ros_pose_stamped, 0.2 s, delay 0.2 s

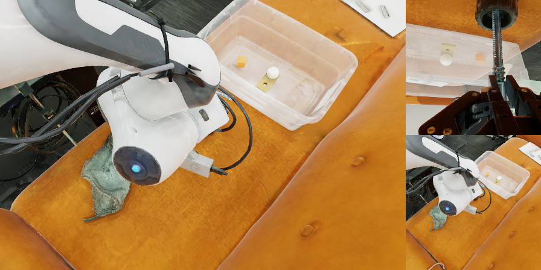R 389 158 164, -26 75 -61, -95 -32 1, 16. Camera 626 -137 729, -29 33 -90, 75 66 0
pose: {position: {x: 0.3887, y: 0.1579, z: 0.1636}, orientation: {x: -0.726, y: 0.525, z: 0.362, w: 0.256}}
gripper: {position: 0.0155}

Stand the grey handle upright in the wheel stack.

pose: {position: {x: 0.3886, y: 0.1576, z: 0.1599}, orientation: {x: -0.726, y: 0.526, z: 0.362, w: 0.257}}
gripper: {position: 0.0000}
